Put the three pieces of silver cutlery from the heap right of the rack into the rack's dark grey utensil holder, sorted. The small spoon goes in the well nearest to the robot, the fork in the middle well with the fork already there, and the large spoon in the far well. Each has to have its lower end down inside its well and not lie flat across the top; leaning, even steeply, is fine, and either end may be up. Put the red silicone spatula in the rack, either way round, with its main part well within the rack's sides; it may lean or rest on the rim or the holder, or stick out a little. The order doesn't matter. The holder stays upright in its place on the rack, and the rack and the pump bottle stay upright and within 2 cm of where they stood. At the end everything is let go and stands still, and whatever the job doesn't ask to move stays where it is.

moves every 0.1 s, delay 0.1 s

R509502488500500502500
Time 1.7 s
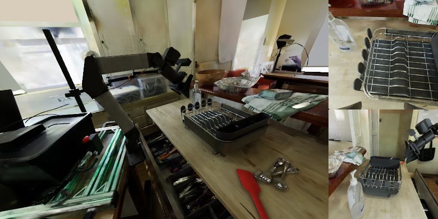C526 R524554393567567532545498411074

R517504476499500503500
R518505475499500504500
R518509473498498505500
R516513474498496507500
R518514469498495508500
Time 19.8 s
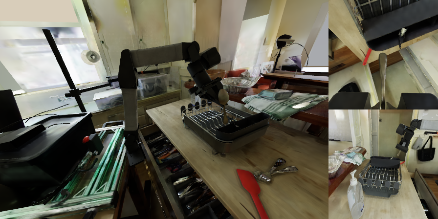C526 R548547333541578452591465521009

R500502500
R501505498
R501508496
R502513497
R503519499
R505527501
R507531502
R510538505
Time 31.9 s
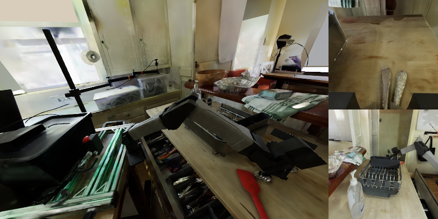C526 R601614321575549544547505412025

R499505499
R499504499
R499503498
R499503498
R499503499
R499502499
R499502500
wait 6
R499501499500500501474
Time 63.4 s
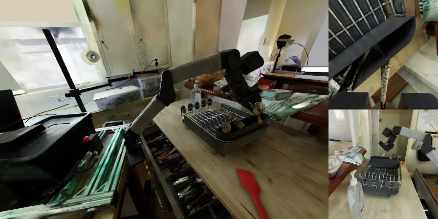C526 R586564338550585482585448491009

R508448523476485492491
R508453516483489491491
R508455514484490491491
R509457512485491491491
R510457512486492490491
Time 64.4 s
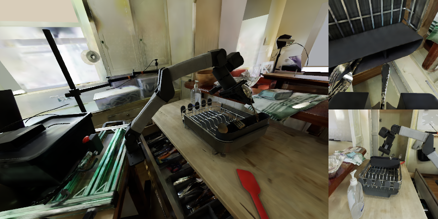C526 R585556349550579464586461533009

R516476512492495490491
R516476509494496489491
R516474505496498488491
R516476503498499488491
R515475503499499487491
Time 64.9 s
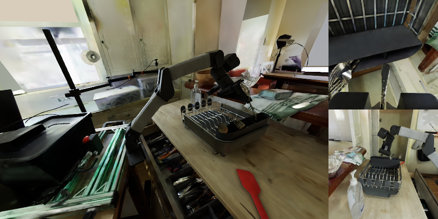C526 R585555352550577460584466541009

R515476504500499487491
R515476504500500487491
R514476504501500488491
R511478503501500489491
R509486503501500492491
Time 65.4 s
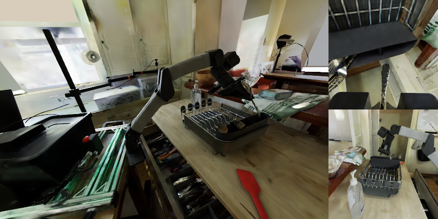C526 R587551352555573460582461542009

R505499501501500497491
hold
R500502500
R499502500
hold
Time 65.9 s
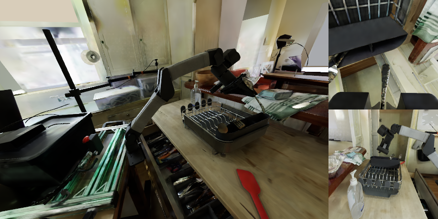C526 R589549353559570460580457542009

hold
R497502500504496503491
R495503501508492504491
R494505502512488506491
R495499501514486504491
R499494501513488500491
R502495504511490499491
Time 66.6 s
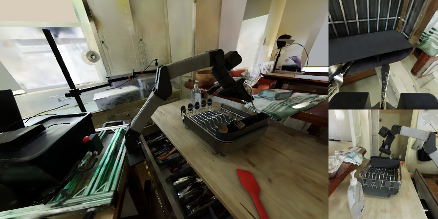C526 R587555353555578472580461546009

R510505509508492498491
R516515511506494498491
R520526510504496498491
R523533509503498499491
R520529507
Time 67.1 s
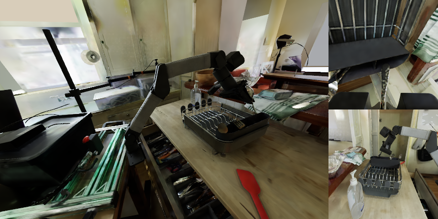C526 R590558354557580481576457548009

R520532507
R518529506
R517526506
R514522505
R513520504
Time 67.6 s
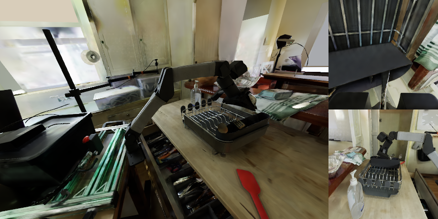C526 R595567355557580481576457548009

R511518504
R511517504
R510516504
R509514504
R509512504
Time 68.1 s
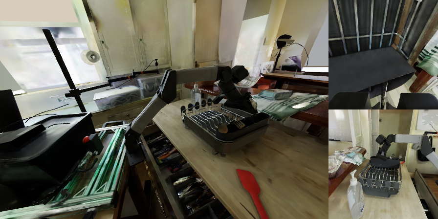C526 R598573356557580481577457548009

R510511504
R509510504
R508509504
R506506503
R506503503
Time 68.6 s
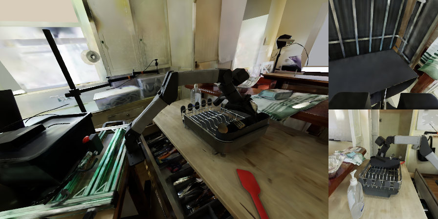C526 R599576356556580481577457548009

R506503503
R505503503
R504503503
R502503502
R502501501
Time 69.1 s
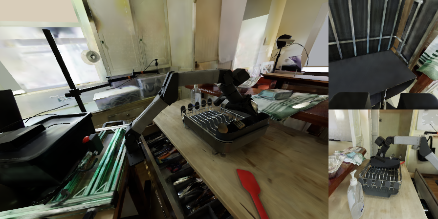C526 R600576357557580482576456548009

hold
hold
hold
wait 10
R499501500500500500517
R499501500500500500517
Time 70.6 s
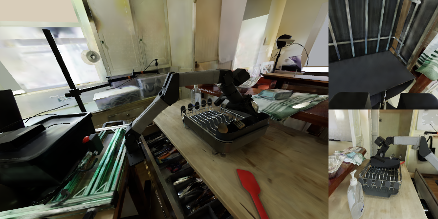C526 R601576357558580483576455548009

R499501500500500500517
hold
hold
hold
hold
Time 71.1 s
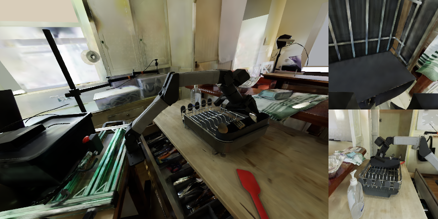C526 R601577357557580483576456548026

R499497500
R500495500
R500495500
R500493500
R500493500
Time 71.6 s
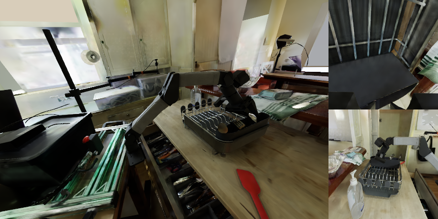C526 R601578357557580483576456548026

R500494500
R500494500
R500494500
R500494500
R500495500
R500497500
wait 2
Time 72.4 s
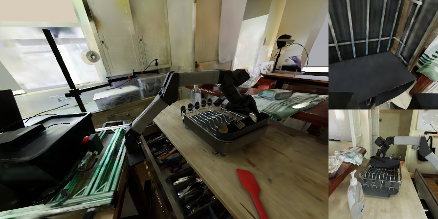C526 R601577357558580483576456547026

R498494505500501499506
R497487512501501498506
R494473520504505494509
R492459526506509490505
R489451523509513487510
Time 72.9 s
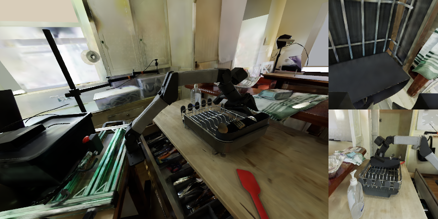C526 R601575359559579483576453546033

R487450516510517486506
R485457505512519487509
R484465498513521488505
R483474490513522490510
R483478488513522490506
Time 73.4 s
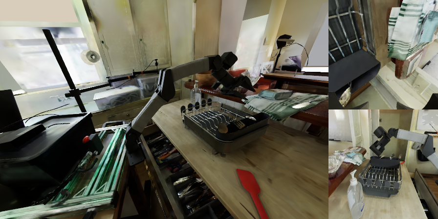C526 R598555369572567483569432524050

R484480486514522490500
R484481485514522490500
R485484484515522490500
R485487482515523491500
R484490480515523491500
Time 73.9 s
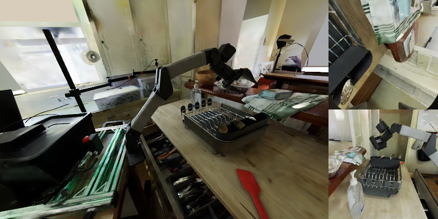C526 R594546365576560475561421494056

R484491478515523491500
R485498474514523493500
R486502470514524494500
R486504469514524494500
R486505470514524493500
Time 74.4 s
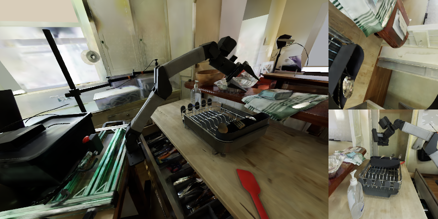C526 R590541359576556467546417467056

R486511471514524495500
R485512471514523495500
R485511470514524494500
R486513469514524494500
R485514468514524494500
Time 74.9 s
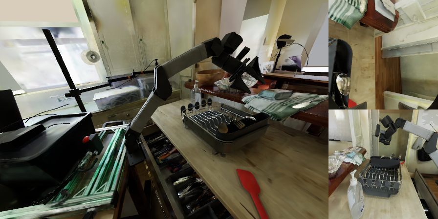C526 R586540348572554456521423440056

R485515468514524495500
R484516469513524495500
R485517469513524494500
R486522470513524495500
R486524470513524495500
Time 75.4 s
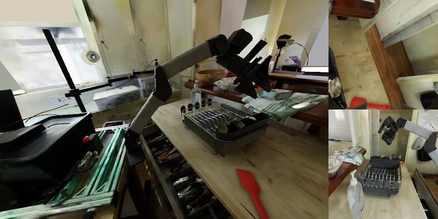C526 R583542337564555447496432426056

R486523470512525495500
R486526470512525495500
R486529471512525496500
R487533471512525496500
R487537471512525497500
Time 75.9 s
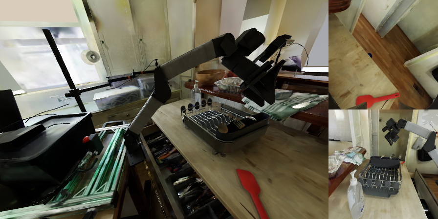C526 R578546325553558438464449422056

R487541471512525498500
R487543472512525499500
R488545473512525499500
R489550474512525500500
R490552474512525499500
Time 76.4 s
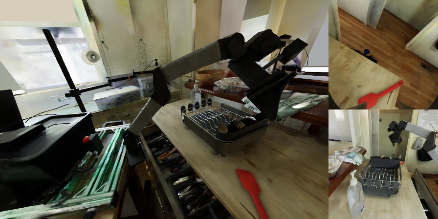C526 R574552313540562433437465431056

R490552475512525499500
R490552476512525498500
R490556478512525499500
R490560480513525500500
R491561483513523500500
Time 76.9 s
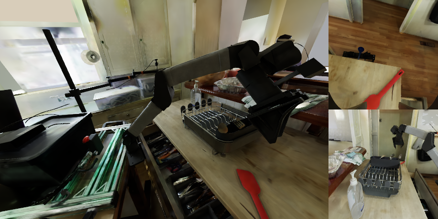C526 R570562303525568431415481450056

R491558486512521501500
R492551490511518501500
R495541495508512502500
R496538497507509503500
R496537498507508504500
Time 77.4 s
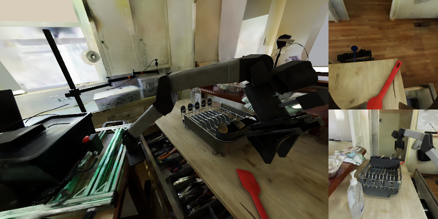C526 R568572297514573433405490470056

R496538497507508504500
R495540496507508505500
R494537496506507505500
R494534497506507504500
R495533497506506504500
